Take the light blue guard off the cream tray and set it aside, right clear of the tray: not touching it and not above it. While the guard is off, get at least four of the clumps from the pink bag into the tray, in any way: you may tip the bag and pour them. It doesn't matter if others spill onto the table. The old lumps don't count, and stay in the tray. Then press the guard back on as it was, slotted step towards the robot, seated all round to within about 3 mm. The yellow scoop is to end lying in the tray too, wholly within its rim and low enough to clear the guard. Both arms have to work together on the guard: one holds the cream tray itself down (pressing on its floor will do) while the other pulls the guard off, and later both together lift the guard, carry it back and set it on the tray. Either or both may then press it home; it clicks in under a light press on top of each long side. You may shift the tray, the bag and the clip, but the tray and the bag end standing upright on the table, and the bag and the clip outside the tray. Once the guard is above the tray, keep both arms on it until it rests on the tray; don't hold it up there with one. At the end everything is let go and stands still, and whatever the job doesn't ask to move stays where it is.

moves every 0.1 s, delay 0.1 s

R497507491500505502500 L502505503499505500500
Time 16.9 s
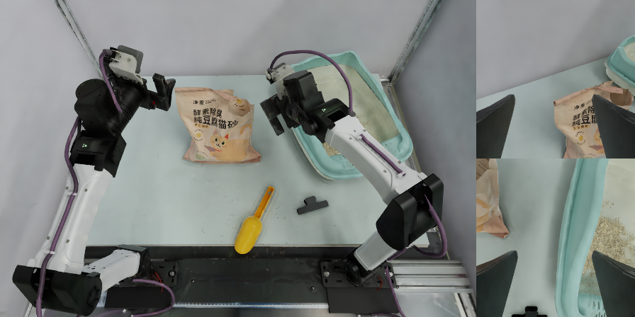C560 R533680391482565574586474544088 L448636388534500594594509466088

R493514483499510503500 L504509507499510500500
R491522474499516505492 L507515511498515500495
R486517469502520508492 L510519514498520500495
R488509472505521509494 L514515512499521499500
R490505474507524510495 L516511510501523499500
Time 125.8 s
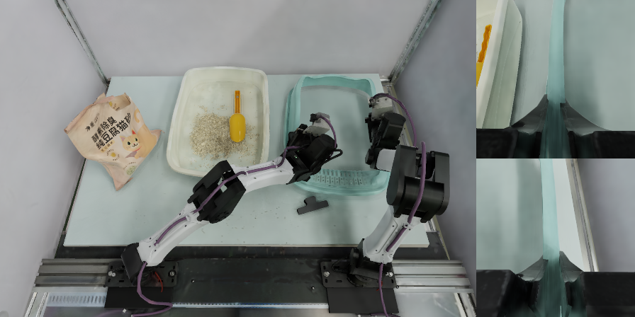C560 R615712409527536589591461488009 L540715404493525596593537497010

R476438504504498502491 L480433499
R469434502503499503492 L473429499502499499491
R460436503504499503492 L464431501503500498491
R453444504505499503492 L457439502504500498491
R451458504505500503492 L455453503503500498491
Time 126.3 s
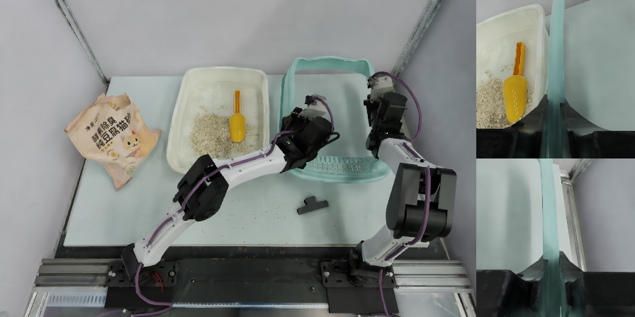C560 R606696411525535590591461490009 L531699404490525596593538499010

R453474504503501503492 L457469506503501497491
R455481503503502503492 L459478507503501496491
R454481504504502503492 L458480508503501496491
R468482504504502503492 L472479507504501496491
R466482506504501503492 L470480508504501496491
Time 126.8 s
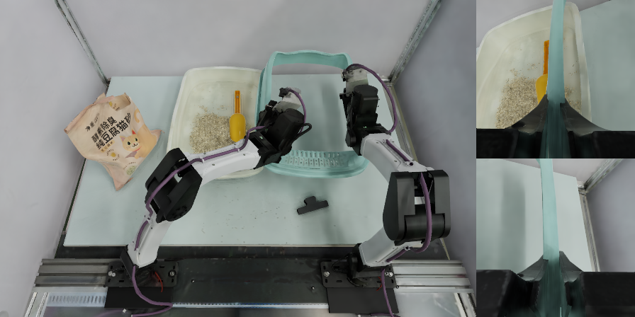C560 R588692411524535590591460491009 L513694405490526596592539500010

R462485508505501503492 L467482509504500496491
R453488509504501504492 L457485508504500496491
R463489508504501504492 L467483507504500497491
R463487508504501504492 L467482508505500497491
R463486508505501504492 L467482509505501496491
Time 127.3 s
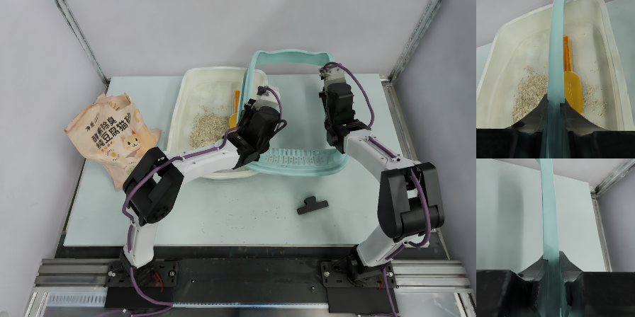C560 R574691413525535591591460491009 L499694406490526596592539500010

R454488508504501504492 L459484509505500496491
R464489507504501505492 L468483507504500497491
R465488507504501505492 L469482508504501497491
R463488506504501504492 L468482509505501497491
R454488508504501504492 L458485509505500496491
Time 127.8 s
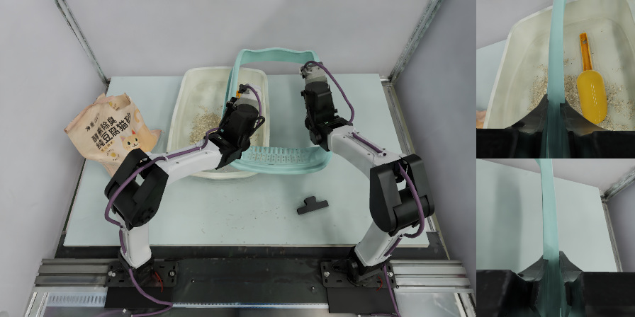C560 R562691415524534591591459491009 L487694408489526596592539500010

R463490507504501505492 L467484508505500497491
R464489506504502505492 L468483508505501497491
R463489505504502505492 L468484509505501497491
R454489507503501504492 L459485509505501496491
R464489506503501505492 L468484508505501497491
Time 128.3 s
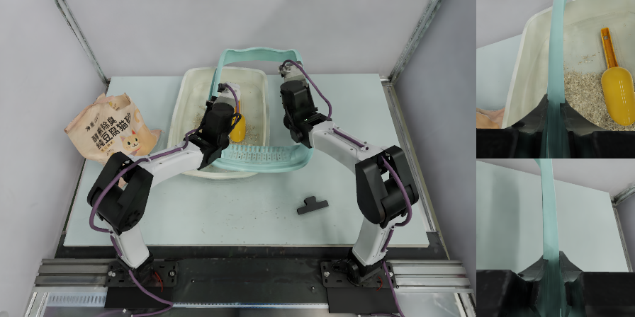C560 R547691417524534591591459491009 L472694409489526596592539500010

R464489505503502505492 L469484508505501497491
R464489504503502505492 L469484508505502497491
R455490505503502505492 L460485509505501496491
R464491504503502505492 L469484507505501497491
R466493503503502505492 L471486508505502497491
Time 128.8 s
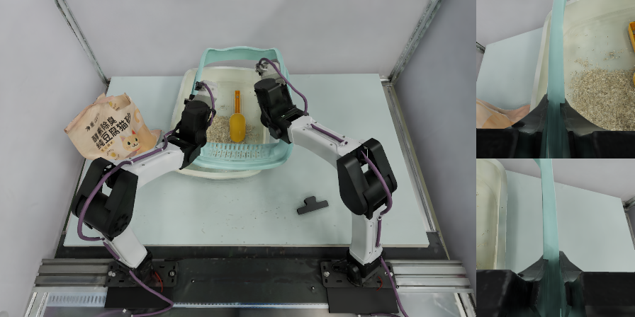C560 R532691419523534591591459493009 L457694411488527596592539501010

R470494502503502505492 L474488508506502497491
R467494503503502505492 L472489508506502496491
R468495503503502505492 L473488507506501497491
R478498502503502505492 L483491507506501497491
R487500501503502505492 L492493506506502497491
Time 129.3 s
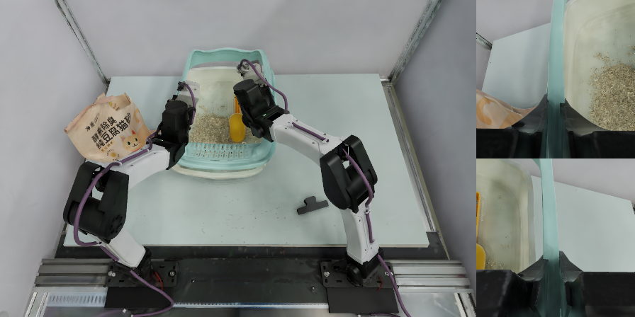C560 R520693420522534591591459493009 L445696412488528595592539501010

R492502500503502505492 L497496505506502497491
R493502501503502505492 L498496506506502497491
R494503502503502505492 L499496506506501497491
R495504503503502505492 L500496507506501497491
R496505503503502505492 L501497508506502497491
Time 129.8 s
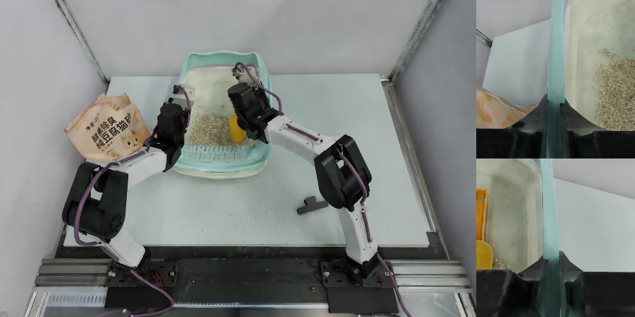C560 R517695420522534591591459493009 L442699411488528595592538501010

R496506503503503505492 L501498509506502497491
R497505503503503505492 L503497509506502497491
R499503502503503505492 L504496509506502497491
R500500502503503505492 L505493509506502497491
R500498502503503505492 L505491508506502497491
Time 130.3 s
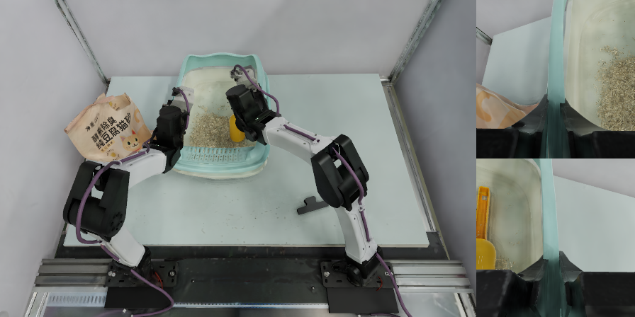C560 R516697420522534591591459494009 L441701411487528595592539501010

R500498502503503505492 L505492508506502497491
R500498502503503505492 L505492508505502497491
R500498502503502505492 L505492507505502496491
R499499502503501504492 L504493506504501497491
R498499502502501504492 L504493505504501497491
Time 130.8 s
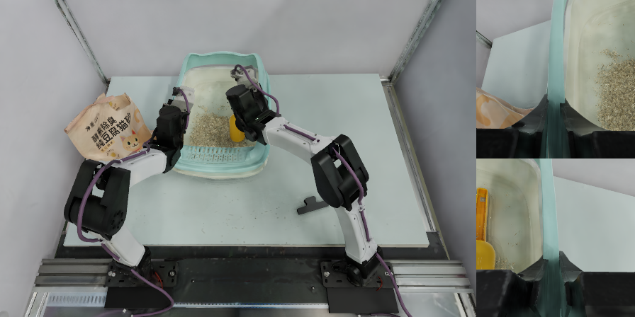C560 R517697420523534591591460492009 L442700412489526596592539501010

R497499501502500504492 L503493503503501497491
R497499501501500503492 L503494502502500496491
R497499501 L502495501502500497491
R498500501 L502496501501500497491
R498499501 L501496501501500497491
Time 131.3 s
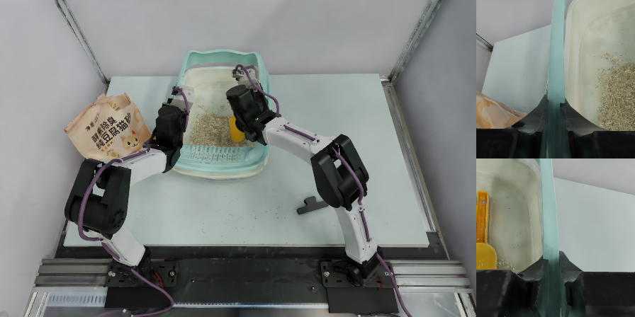C560 R517697420524533591592462490009 L442700413489524596592538501010

L501497501
L502497500
L501497500
L501498500
L501498500
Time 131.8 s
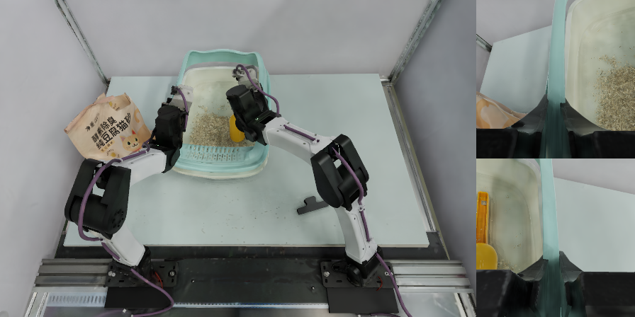C560 R517697420524533591592462490009 L442699413489524597593536501010

L501498500
L501498500
L501498500
L501498500
L501498500
L501498500
R499503501 L501502499501500500491
R500507501502499501492 L502507498
R500513501 L502513497501499500491
R500519500 L503519496501498501491
R501523499 L502527496
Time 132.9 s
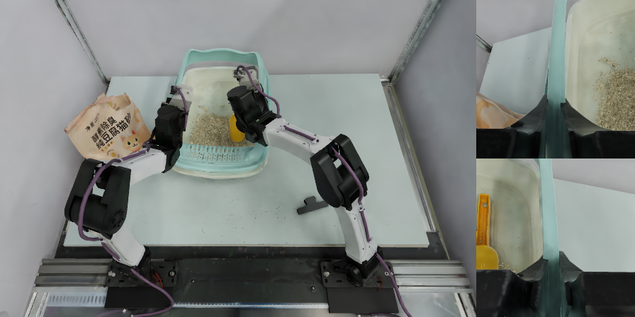C560 R517698421523532592593465489009 L442699414489522597593535502011

R502527498 L502533496
R501529498498499498492 L501536495
R500529498498498498492 L500536495498498501490
R500529498497498498492 L500536494498498501490
R499531498497498498491 L500537494497499502490
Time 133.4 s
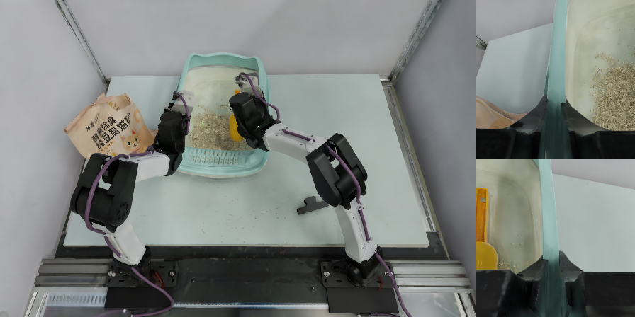C560 R517704421523530592593466488009 L443705414489521597594535503011

R499530497496498497491 L499535493496499502490
R499529496495498496491 L499531493496499503490
R499528494494498496491 L499529492495499504490
R499528494494497496491 L499529491494499504490
R499529494493497496491 L499529491494499504490
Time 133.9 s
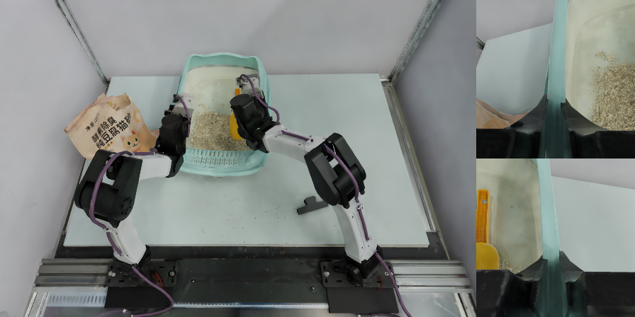C560 R517705422523528593594468486010 L443707415489519598594533504011

R499524494494497495491 L499524491495499504490
R499519493494497495491 L499519491495499504490
R499513493494497495491 L499513491496500504490
R500508493495498495491 L499507492496500504490
R500508494495498495491 L499507492496500504490
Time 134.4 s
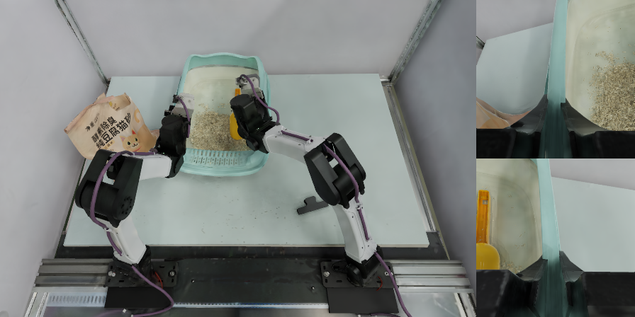C560 R517705422523528593594468486010 L443707414489519598594533504011

R500508494495498495491 L499508492496500504490
R500508494495498495491 L499508492496500504490
R500508493495498495491 L499508492496500504490
R500508493495498495491 L499508492496500504490
R500508494495498495491 L499508492496500504490
R500508494495498496491 L499508492496500504490
R500508494495498496491 L499508492496500504490
R501508494495498496491 L500508493496500504490
R501508494495498496491 L500509495496500503490
R502507495496499496491 L501509497496501503490
R502507495496499496491 L501509498497501503490
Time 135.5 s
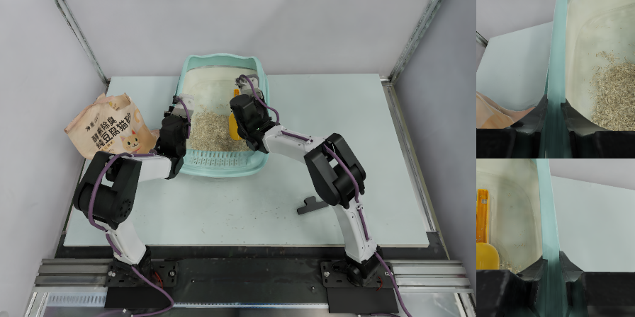C560 R517705422522529593594467488010 L442707413487519597594534506011

R502507495496499496491 L501508498497501502490
R502506495496499496491 L501508498497501502490
R502506496497499496491 L501507499497501502490
R502506496497500497491 L501507499497501502490
R502506497498500497491 L500507499498501502490
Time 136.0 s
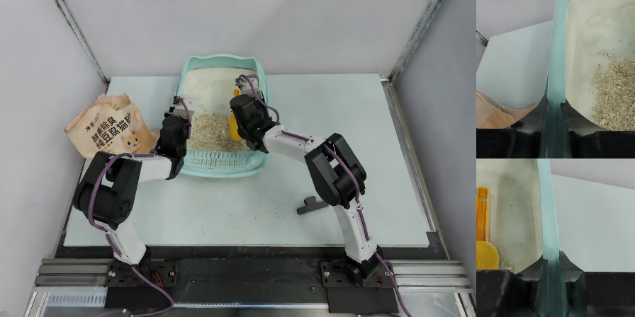C560 R517705421522530593593466489010 L442707413487520597594535505011

R501505498498500498491 L500506500
R501504499 L500504500
R501504499 L500502501
R501503499 L500502501
R501503499 L500502501
R501503499 L500502501
R501503499 L500502501
R501503499 L500502501
R501503499 L500502501
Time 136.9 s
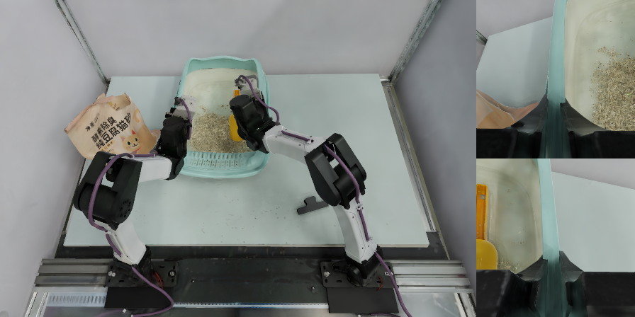C560 R517706421522530593593465489010 L442708412487521597593536504010

R501503499 L500502501
R501503499 L500502501
R501503499 L500502501
R501503499499500499540 L500502501500500499540
R501503499499500499540 L500502501500500499540
R501501500500500499540 L499502501499500499540
R509495505503504499520 L489499500500495500520
R512490509504505500516 L485497500500493500516
R513489510505506500509 L485493501501493500509
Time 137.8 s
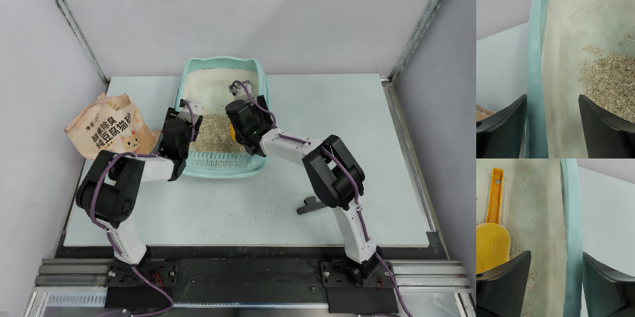C560 R513709418516535592593464497060 L447711412495523597593536496061

R513489510505506501500 L487490502502493499500
R513489510505506501500 L489489503503494499500
R512489509505505501500 L490489502503494499500
R508482507504505501500 L493481501502495500500
R502475504502503500500 L498473499501497500500
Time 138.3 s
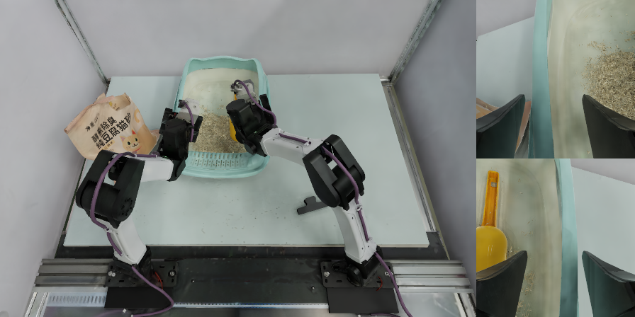C560 R514708418519533592593464494065 L445711412492524597593536499065

R493464498499502500500 L504459496499498499500
R484453494498500500500 L509444494
R475442482500497504500 L513433486502502496500
R474439471501495506500 L516435477500505495500
R475442449505491510500 L514447459499509491500
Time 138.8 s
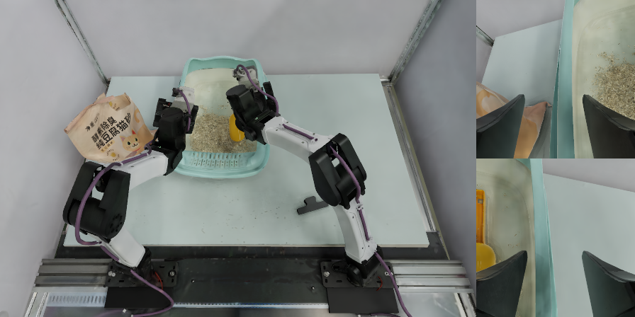C560 R517699421525534591592462489065 L443696410486524596594535505066

R477445455507491510500 L513467467498509493500
R480435447513490516500 L511471458499511490500
R482430445516489520500 L511479451498514489500
R484434436517488521500 L511480440497516487500
R481443451515490519500 L512484454498515489500
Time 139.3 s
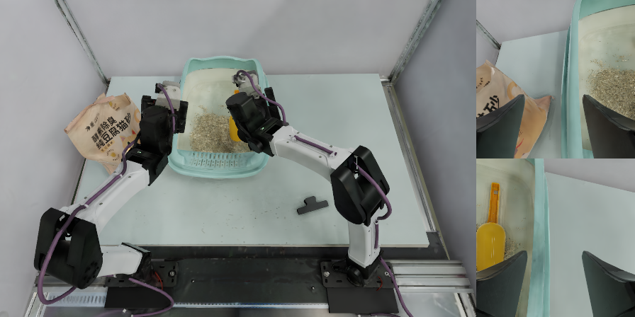C560 R516688404516533593594467495065 L442678395492521597597525502066

R479451471513492517500 L515493473498512493500
R482465488510495513500 L517513492494510497500
R485482493506496508500 L517524500492508500500
R486485493504496507500 L516519500494508500500
R487484493504496507500 L514511500497507499500
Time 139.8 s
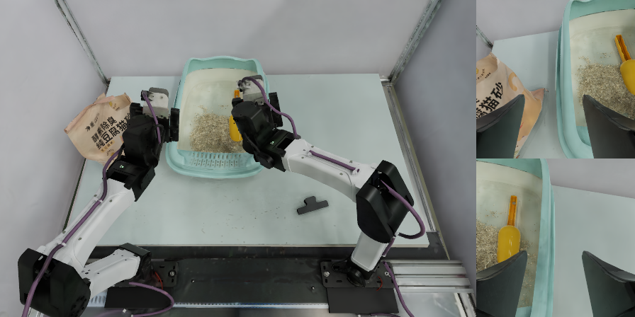C560 R513678396509525596597477497065 L442673386499521598598518497066

R488485493504496506500 L513508500498507499500
R489486494503497505500 L510506500499505500500
R493488495503497504500 L506503500
R497492497501498503500 L503500500
R499495499 L501497501
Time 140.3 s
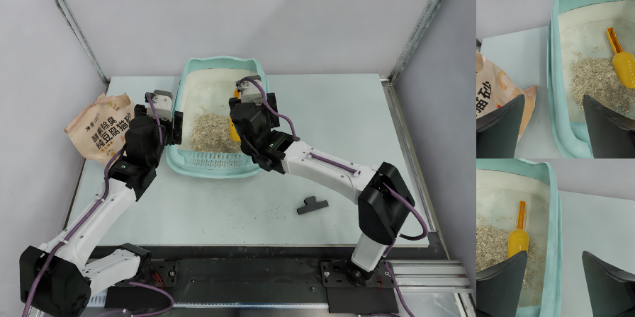C560 R510674394505522597598482499065 L445676386505524597598517491066

L501496501
R499503501 L500496501
R500504501 L500496501
R500504501 L499496501
R501503501 L499496501
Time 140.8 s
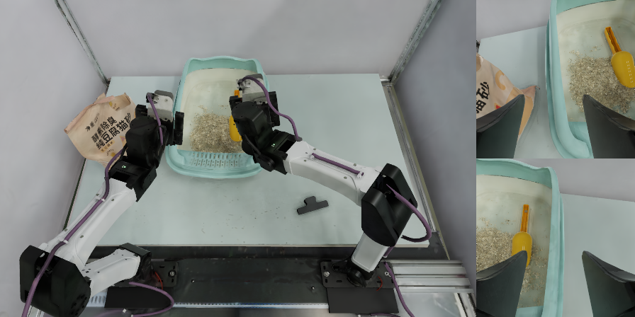C560 R510673394503522598599484500065 L445676386506524597598517490066

R501503501 L499496501
R501503501 L499497501
R501503501 L500497500
R501502501 L500498500
hold
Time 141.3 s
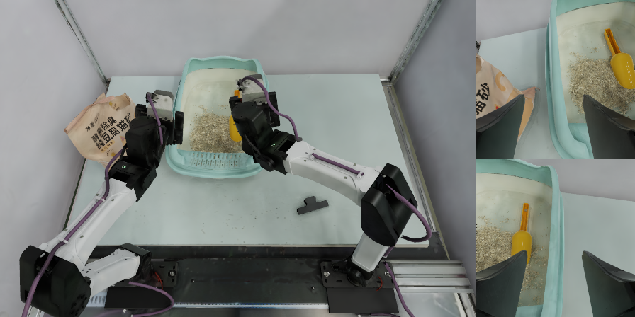C560 R510674394503523597599483501065 L446675386506523597598517490066

hold
hold
hold
hold
hold
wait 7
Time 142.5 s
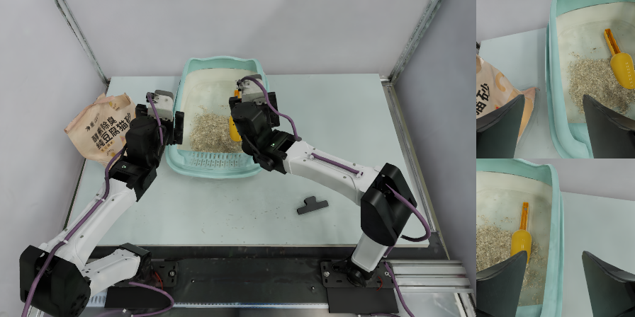C560 R510674394503523597598483501065 L446675386506523597598517490066

hold
hold
hold
hold
hold
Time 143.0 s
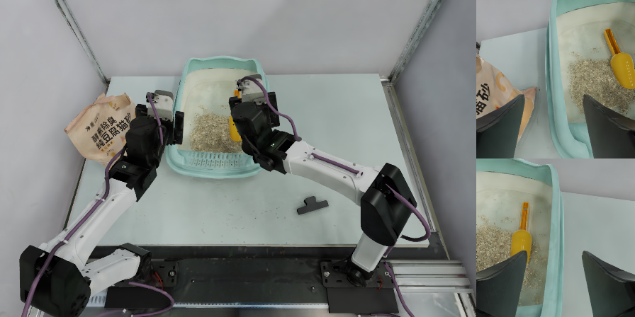C560 R510674394503523597598483501065 L446675386506523597598517490066

done
